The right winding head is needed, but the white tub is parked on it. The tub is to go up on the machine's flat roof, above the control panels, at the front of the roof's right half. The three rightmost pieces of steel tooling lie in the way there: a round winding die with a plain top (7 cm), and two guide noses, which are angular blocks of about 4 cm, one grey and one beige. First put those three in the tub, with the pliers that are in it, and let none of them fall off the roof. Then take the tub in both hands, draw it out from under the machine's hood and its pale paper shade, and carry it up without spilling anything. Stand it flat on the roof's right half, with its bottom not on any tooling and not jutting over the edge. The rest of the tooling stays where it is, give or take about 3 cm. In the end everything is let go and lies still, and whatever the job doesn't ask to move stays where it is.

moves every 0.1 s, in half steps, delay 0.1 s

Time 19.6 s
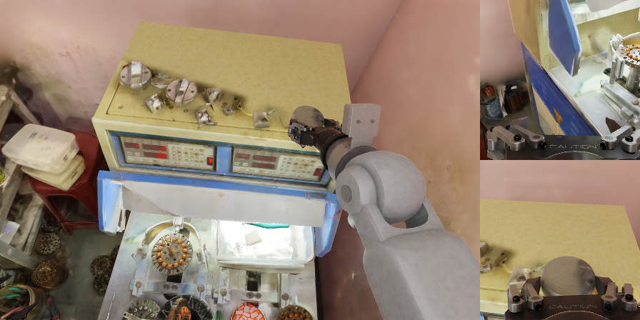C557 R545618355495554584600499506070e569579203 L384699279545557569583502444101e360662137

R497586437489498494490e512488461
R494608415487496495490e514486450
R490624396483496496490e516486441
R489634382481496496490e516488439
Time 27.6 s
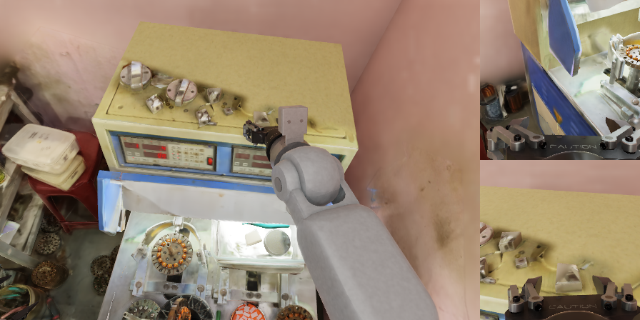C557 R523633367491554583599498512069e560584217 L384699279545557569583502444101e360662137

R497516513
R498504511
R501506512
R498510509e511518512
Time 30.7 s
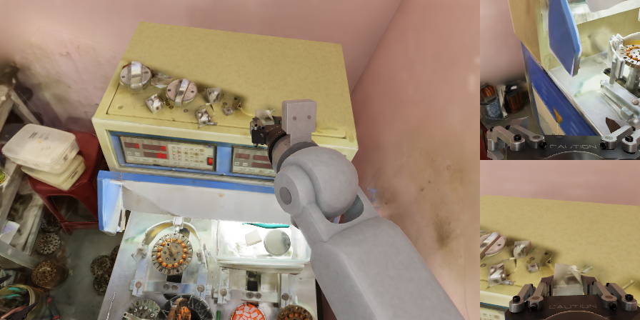C557 R521618355491555583599499511038e567582210 L384699279545557569583502444101e360662137

hold
R499510496498500500490e506502499
R496542480494498501490e518508496
R488586455488496501490e535518492
R479628431483494498490e549526489
R468646407481492498490e556532486
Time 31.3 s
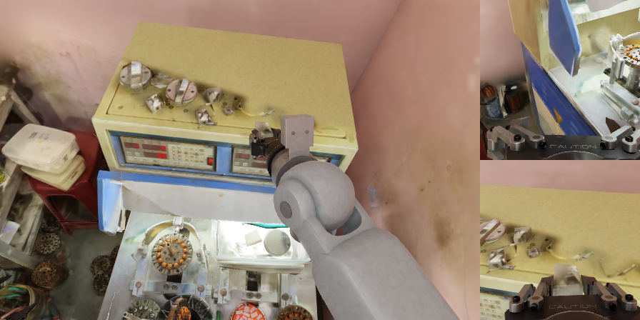C557 R521631348490559580599500512038e574585208 L384699279545557569583502444101e360662137

R460652384479490498490e562536483
R457648368479488496490e563540478
R453634361483486496490e558540477
R456616362485486497490e552540476
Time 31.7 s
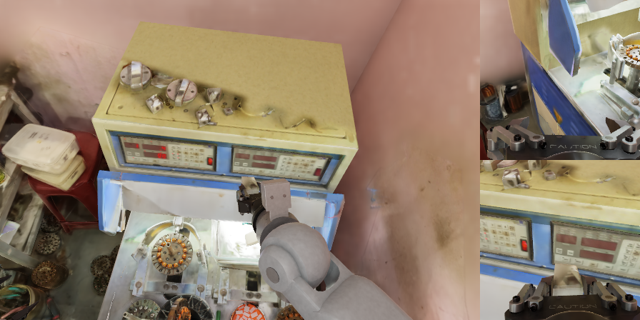C557 R515655328488568573599500517038e584592205 L384699279545557569583502444101e360662137

R465594375487488497490e544536478
R473570402491490498490e533528483
R480542437496492499490e520518489
R492520471e507508496
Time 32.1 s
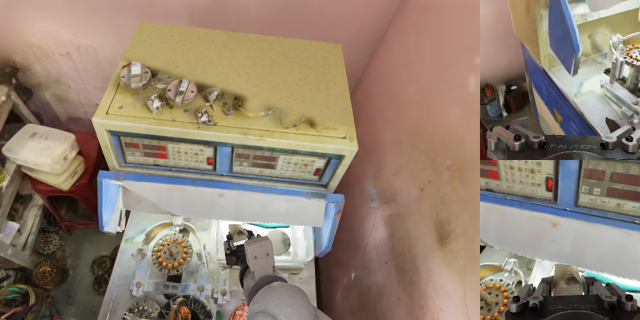C557 R509672305484573566597500524038e592598201 L384699279545557569583502444101e360662137

R496506493
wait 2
R500504498
R500504498
hold
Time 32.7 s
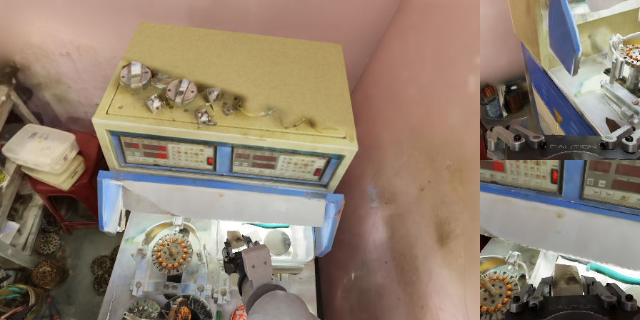C557 R509672304484573566597500525038e593598200 L384699279545557569583502444101e360662137

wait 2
R500524508496500499490
R499546516493500497490
R503558522491500498490
R503556524491502498490
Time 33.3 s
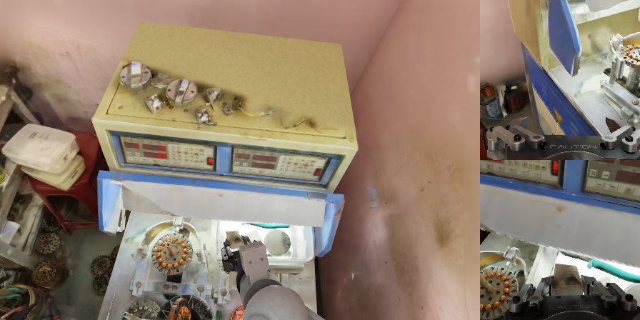C557 R509679307484575564597499525038e591599204 L384699279545557569583502444101e360662137

R504544520494502499490
R501532516496500499490
R503520512
R502516510
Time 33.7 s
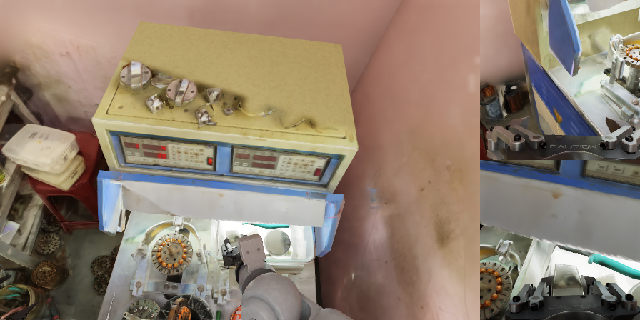C557 R509686309485577561597499525038e590601209 L384699279545557569583502444101e360662137

R501512506
R501510504e491494504
R501506504500500500514e492492502
R503500503500500500514
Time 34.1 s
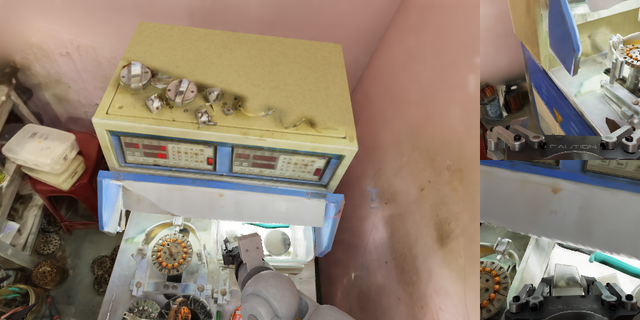C557 R509688310484578561597500525038e589601210 L384699279545557569583502444101e360662137

R501496504500500500513
hold
hold
hold
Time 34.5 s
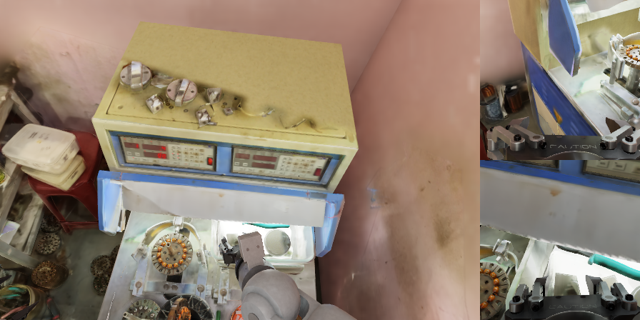C557 R509688311484578561597500525051e589600209 L384699279545557569583502444101e360662137

hold
R501482487502502500500
R501460477506502501500
R498446472509500502500
R498446470509498502500
R498450472506498501494
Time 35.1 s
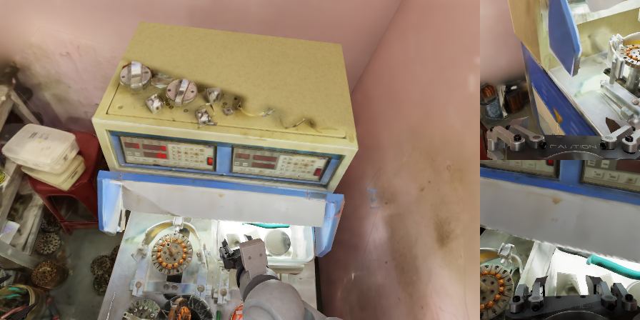C557 R509679306484575565597499524051e591598204 L384699279545557569583502444101e360662137

R496454472504500501494
R497472484504500501495
R499490494
hold
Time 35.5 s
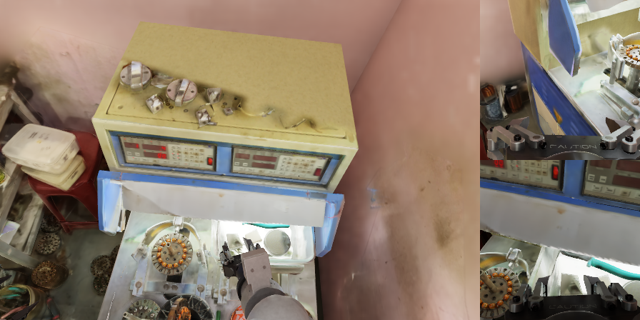C557 R509673303484573566597499524045e592597199 L384699279545557569583502444101e360662137

hold
hold
R518498506502502502500e508504490
R566494522511512502500e525512466
R628488536520522506500e545526435
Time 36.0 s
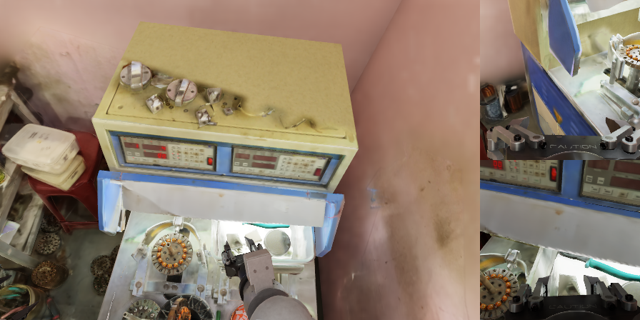C557 R512672304484571568597499523045e594599197 L384699279545557569583502444101e360662137

R667492533526526509500e560544407
R678498521529528510500e563558396
R660512500527524511500e556568398
R628518489523518511500e545572406
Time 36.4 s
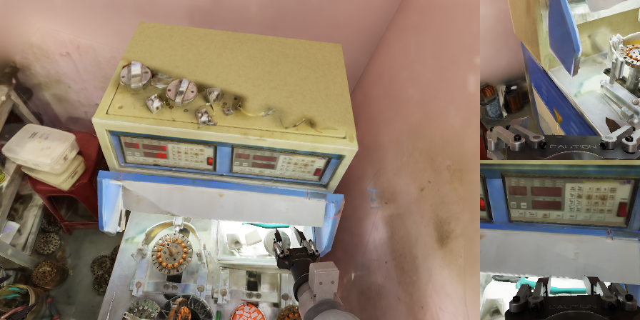C557 R548670311495553585600503504045e605609178 L384699279545557569583502444101e360662137

R588522481517512511500e533564427
R548514486510506508500e517542455
R515508493505502503500e506516482
hold
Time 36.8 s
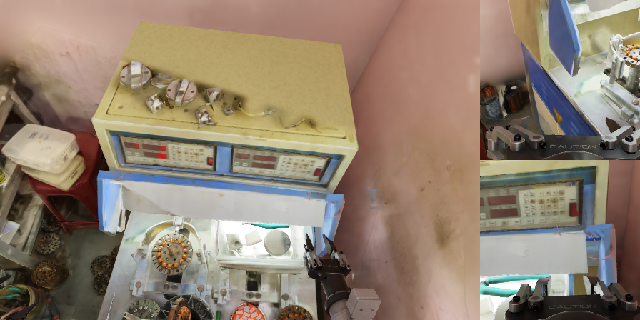C557 R560673308498546589600508499045e611618167 L384699279545557569583502444101e360662137

hold
hold
hold
L503496505e497500503
L514488519506502499500e490502512
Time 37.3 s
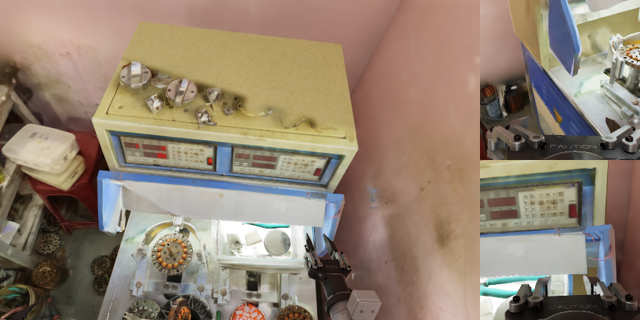C557 R560673308498545589600508498045e611618167 L384699279545557569583502444101e359662138

L531472540512506497500e481502527
L550456559517510494500e470504543
L567440575523512493500e462502559
L580428585525510491500e458502572
